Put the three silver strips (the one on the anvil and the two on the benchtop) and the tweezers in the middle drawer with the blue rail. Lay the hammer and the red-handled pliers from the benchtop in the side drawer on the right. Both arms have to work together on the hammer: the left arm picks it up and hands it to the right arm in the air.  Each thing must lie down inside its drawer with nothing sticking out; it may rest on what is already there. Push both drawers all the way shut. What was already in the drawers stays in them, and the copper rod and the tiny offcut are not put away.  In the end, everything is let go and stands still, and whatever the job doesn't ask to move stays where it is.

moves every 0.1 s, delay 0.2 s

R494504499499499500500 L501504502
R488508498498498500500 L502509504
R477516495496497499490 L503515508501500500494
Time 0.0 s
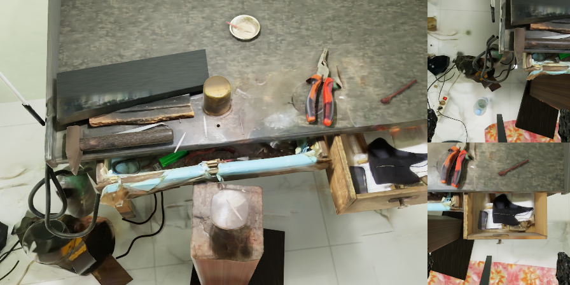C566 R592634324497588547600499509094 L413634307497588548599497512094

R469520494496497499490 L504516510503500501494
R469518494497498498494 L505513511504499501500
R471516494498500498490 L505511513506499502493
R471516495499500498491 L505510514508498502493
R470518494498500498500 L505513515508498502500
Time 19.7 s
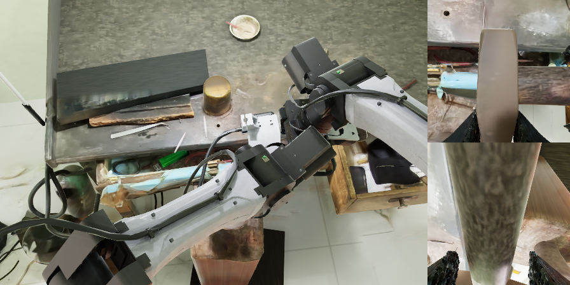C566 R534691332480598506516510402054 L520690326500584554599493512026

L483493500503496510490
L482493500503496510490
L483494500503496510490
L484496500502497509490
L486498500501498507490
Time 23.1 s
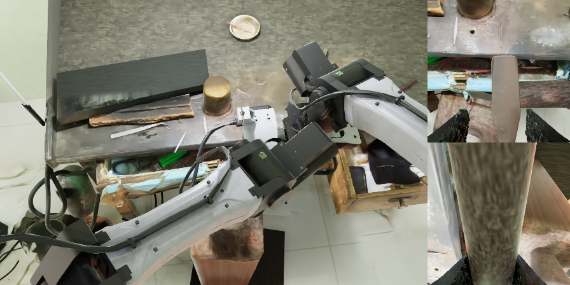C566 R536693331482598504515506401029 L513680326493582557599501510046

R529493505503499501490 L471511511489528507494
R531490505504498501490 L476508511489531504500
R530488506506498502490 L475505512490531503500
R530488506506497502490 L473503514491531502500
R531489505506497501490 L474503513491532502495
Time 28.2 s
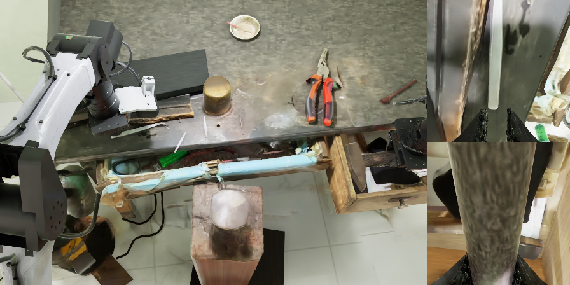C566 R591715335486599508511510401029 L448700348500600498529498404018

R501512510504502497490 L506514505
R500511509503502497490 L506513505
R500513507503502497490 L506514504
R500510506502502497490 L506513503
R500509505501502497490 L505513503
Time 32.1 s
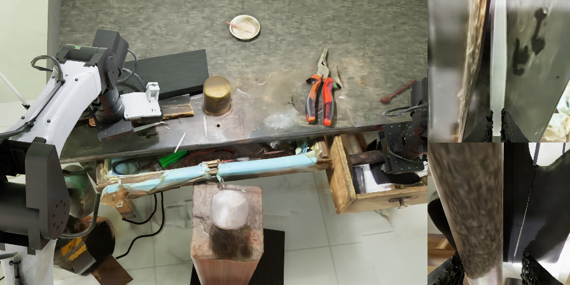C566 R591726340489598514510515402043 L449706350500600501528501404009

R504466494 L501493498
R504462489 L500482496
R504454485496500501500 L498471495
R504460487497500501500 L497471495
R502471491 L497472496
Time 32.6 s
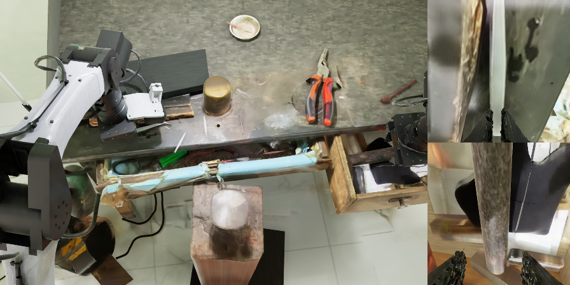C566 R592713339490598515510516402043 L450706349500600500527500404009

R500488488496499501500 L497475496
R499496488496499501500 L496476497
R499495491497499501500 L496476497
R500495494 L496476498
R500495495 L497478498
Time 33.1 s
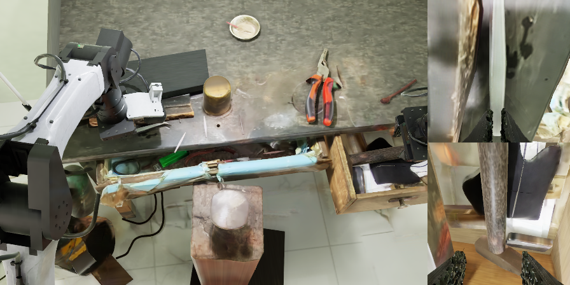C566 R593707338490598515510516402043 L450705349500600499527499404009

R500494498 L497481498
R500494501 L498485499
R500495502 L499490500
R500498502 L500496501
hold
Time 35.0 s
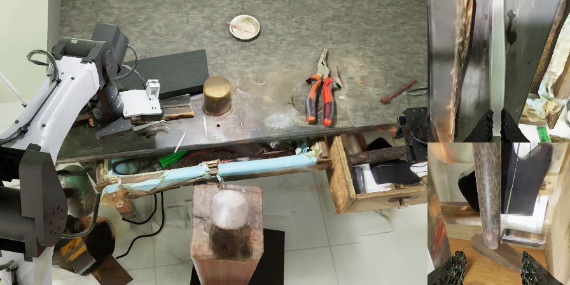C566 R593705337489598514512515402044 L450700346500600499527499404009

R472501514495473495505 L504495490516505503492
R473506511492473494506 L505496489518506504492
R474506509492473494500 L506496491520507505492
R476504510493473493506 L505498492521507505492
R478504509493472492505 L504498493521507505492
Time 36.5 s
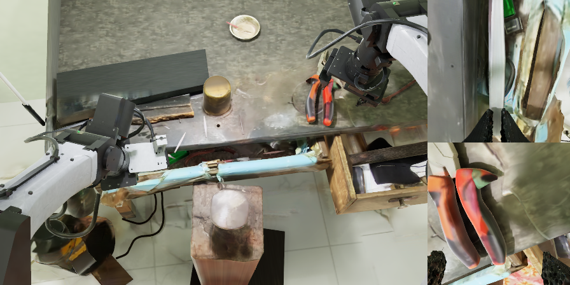C566 R563692362491599508589512456074 L452709333498595531518531407009

R495515498493488492500 L498520508503502504492
R493515501494489493500 L497520506502502504492
R493515500494491493500 L496521505501501504492
R494516499494492493500 L496520504501501504492
R496516499494493493500 L496519504501501504492
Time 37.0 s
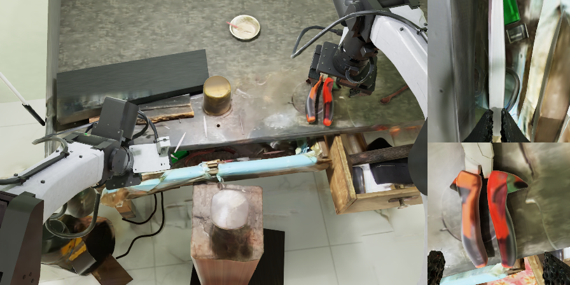C566 R558692366493600506596508473075 L453714335499595533516532407009

R496517499494493493500 L496519504501501504492
R495517499494493493500 L495518504502501504492
R497517497494494494500 L495517504501501504492
R499517495494496494500 L495516503501501504492
R502517494494497494500 L495516502501501504492
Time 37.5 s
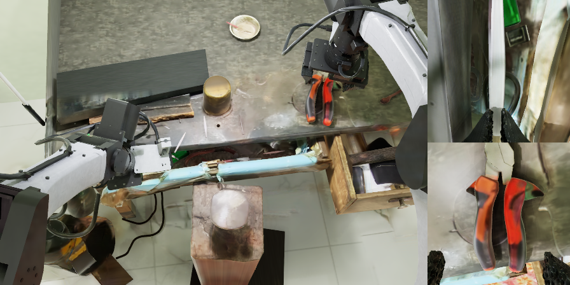C566 R555691368494600505597507478075 L453715336499594533516532407009

R502516495495498494500 L495515502501501504492
R502517495495498495500 L495514502501501504492
R502517495495498495500 L494515501501501504492
R501515496496498496500 L495513500500500504492
R501509497498499497500 L496508500500500503492
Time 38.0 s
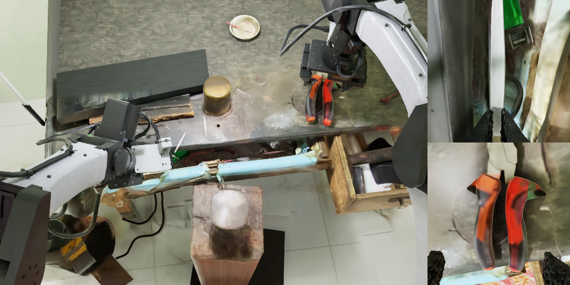C566 R555693367496600503598504480075 L453717336498594533515533407009

R501502499 L498502502
L499499502
hold
hold
hold
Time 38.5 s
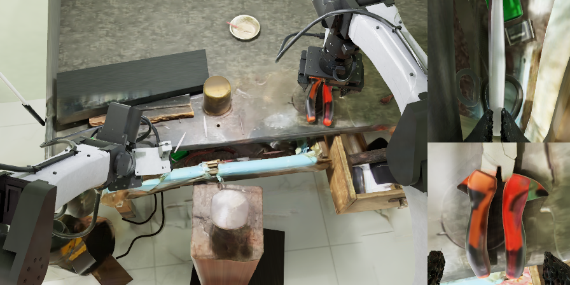C566 R556696367500600500598500482075 L452719337496594534514534407009

hold
L500500499500500500514
L500500499500500500508
R499497502 L500500499500500500505
R499496502
R499496502
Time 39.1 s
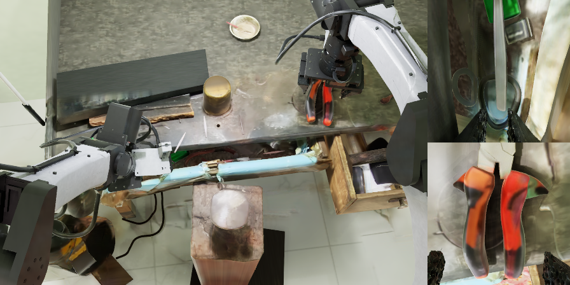C566 R556697366500600499598500482075 L452720336496594533514533407017

R499496502
R499497502
R499497502 L501491497
R499497502 L501483494
R499497502 L503469490500499499500
R499497501 L505455486500498498500
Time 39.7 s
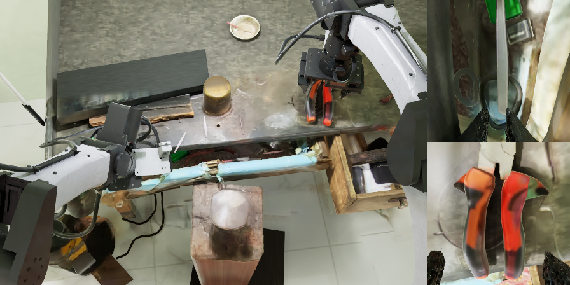C566 R556697366500600500598500482075 L452720336495594533514534407017

R499497501 L505453485500497498500
R500497501 L516461492498490494500
R499497501 L527472499497484490500
R500497501 L530479504497479486505
R500498501 L527485504496476484505
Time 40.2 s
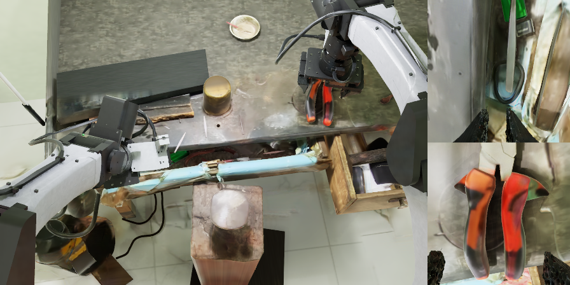C566 R556697366500600500598500482075 L453708335496593536519536409017

R500498501 L524493500494475483505
L526496500493475482500
L531494501494475481500
L534492503495475480500
R500501501 L534491504495475480505
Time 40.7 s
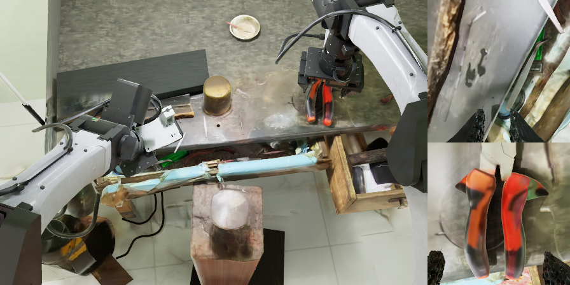C566 R556696366500600500598500482075 L460702340501593537549532419022

R500503501500499500500 L532492504495475480506
R500506502 L530493504495475480506
R500508502 L529494503495475480500
R501512502 L535494507495475480500
R501516501499498500500 L539494511496477481500
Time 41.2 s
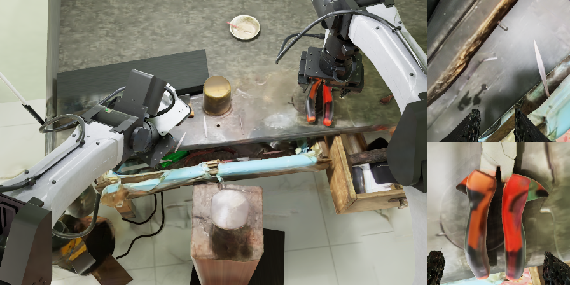C566 R556696367500600501598501482075 L469700343508592538576519437029

R501517499 L535494510497483484500
R501519498498498500500 L527500505497487488500
R501521498 L520506503498490490500
R501522498 L517509504499494492500
R500520498 L516510505500497493500
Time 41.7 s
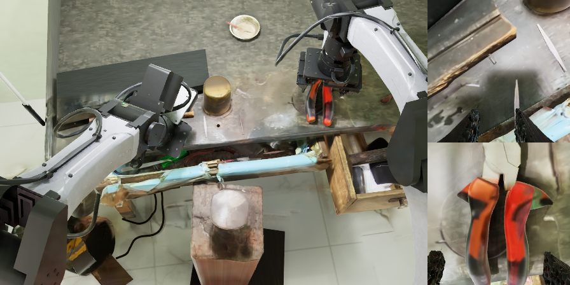C566 R555699367499600502598501482075 L477701346512592538590506458030

R500517499 L515509503500499494500
R500515498 L513508501500499495500
R501515498 L512510499499500495500
R501517496497499499500 L511511498499500496500
R501518496497499499500 L511513498499501496500
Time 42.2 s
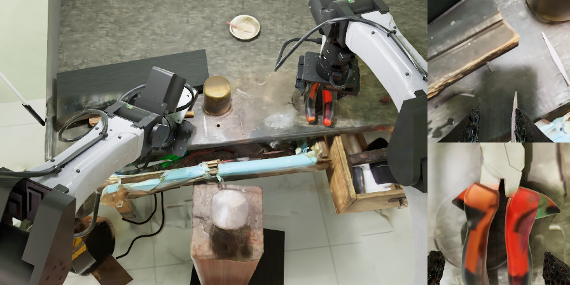C566 R555702368499600503598501483075 L478703348513591540592504461030

R501519496497499499500 L511514497498501496500
R502518495497499499500 L511510498499501496500
R502517495497499499500 L511507498499501496500
R502515496497499499500 L510507497498501496500
R502512496497499500500 L510507496498501497500
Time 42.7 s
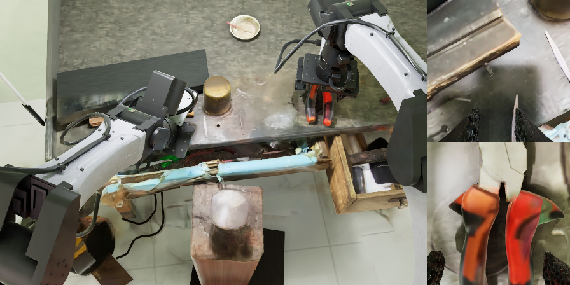C566 R555704368499600503598501483075 L478706348514590541592503461030

R502512496497499499500 L510507496498501497500
R501512496497499499500 L509506495498501497500
R501512496497499500500 L507506495497501498500
R502511496 L504506494497501499500
R501510497 L501506495
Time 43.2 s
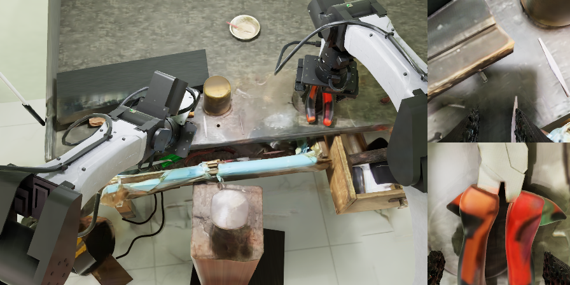C566 R555704368499600503599501483075 L480706349516590541592501461030

R499508498 L501506495
R499506499 L500505495
R500506499 L500505495
R500506499 L500505495
R500505499 L500505495
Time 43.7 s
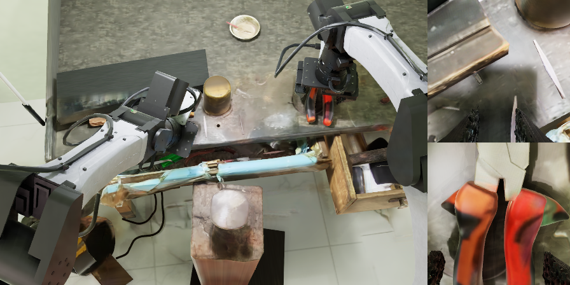C566 R556705367499600502599501484075 L481706349517589541592500461030

R499502500 L500505495
L500505496
L500504496
L500504496
L500504496
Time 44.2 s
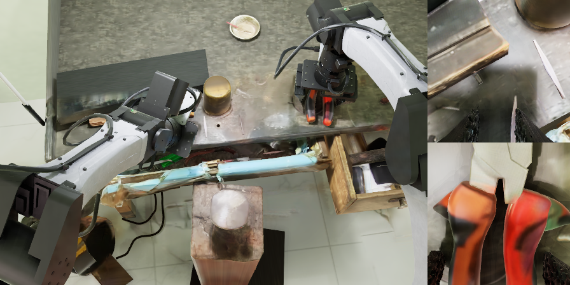C566 R556707367500600500599500484075 L481706349517589541592500461030

L500504496
L500504496
L500504496
L500504496
L500504496
L500504497
L500504497
R500499500500500500460 L500504496
R500499500500500500460 L500504496
R500499500500500500460 L500504496
R500499500500500500460 L500504496
R500499500500500500460 L500504497
L500502498
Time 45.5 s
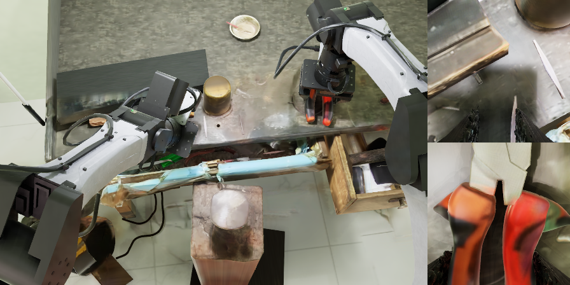C566 R556707367500600501599500484057 L481706349517589541592500461030

L500500500
R500493499 L501490500
R500486500 L500480499
R500473500 L504473498499501501500
R500461499 L509465498500503501500
R501467497 L507466503503502500500
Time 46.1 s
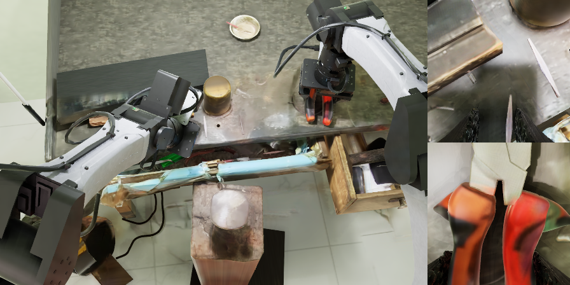C566 R556706367500600500599500484057 L482706347518591538591499460030

R502479494 L503468510505500499500
R503490491 L497477513506498499500
R502492493 L496481516508498499500
R501492496 L497486518508498499500
R500492498 L497491518508498499500
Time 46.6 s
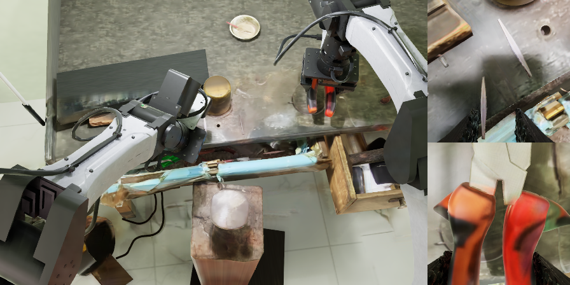C566 R555699368500600501599500484057 L485705343518593531590498456030

R500492499 L497493518509498498500
R500492500 L497491518509498498500
R500493501 L496494517508498499500
R500494501 L495497515507498499500
R500494501 L495500514507498500500
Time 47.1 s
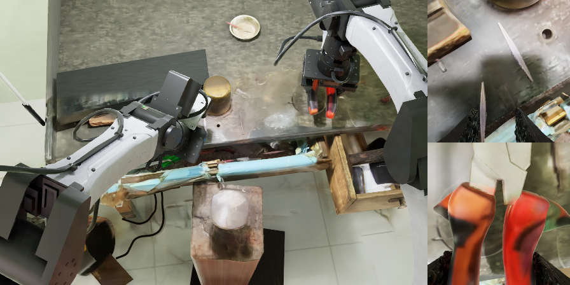C566 R556698367500600499599500484057 L485706344518593533590498456030

R500494501 L494503513506498500500
R500494501 L493504511505498500500
R500494501 L492504509504498501500
R500495501 L491504508503498501500
R500495501 L490504506503498502500
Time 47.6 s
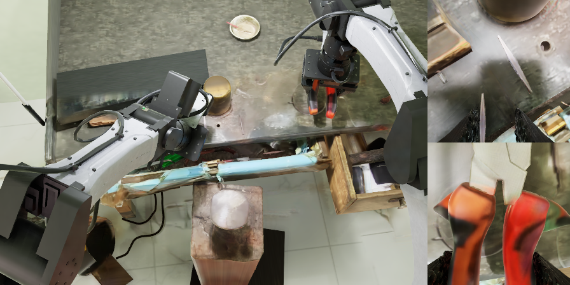C566 R556698367500600499599500484057 L486706346520591536590498456030

R500495501 L490504506503498502500
R500495500 L490504506502498502500
R499495500 L490504505502498502500
R499498500 L490504505502498502500
L491504504501498502500
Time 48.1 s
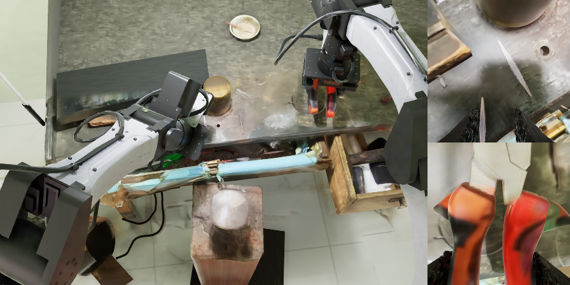C566 R556697367500600500599500484057 L486706347521591537590498456030

R501503499 L491504503501498503500
R501504499 L491504502501498503500
R500504499 L490504502501498503500
R500503499 L491505502
R500504499 L491504501
R500503499 L491504501
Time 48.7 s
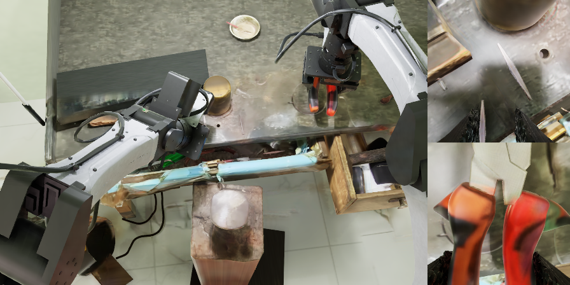C566 R556696367500600501599501484057 L487706347521590538590498456030

R500503499 L491504500
R500503499 L491504500
R500503499 L491504500
R501503499 L491504500
R500503500 L491505500
R500502500 L491504500
L491504500
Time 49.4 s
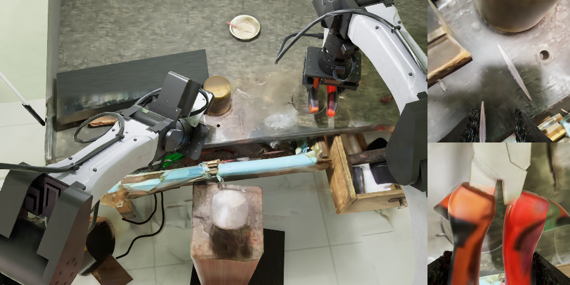C566 R556696367500600500599500484057 L487706347521590538590498456030

L491504500
L491504500499498502470
L491504500499498502470
L494504498499499501488
L496504497
L496504497
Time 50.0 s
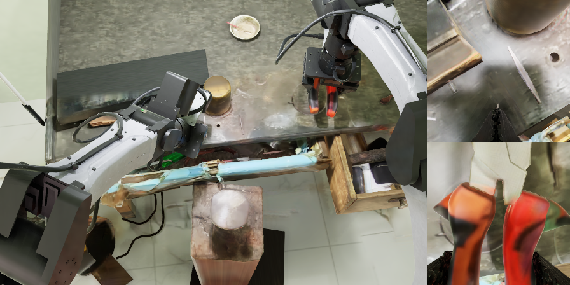C566 R556696367500600500599500484057 L485706348519590540590500457003

L496504496
L496504496
L496504496
L496499496
L495494496
L496483496
L496472497
L496472497
L496473498
L498473501
L499473502
L499473502
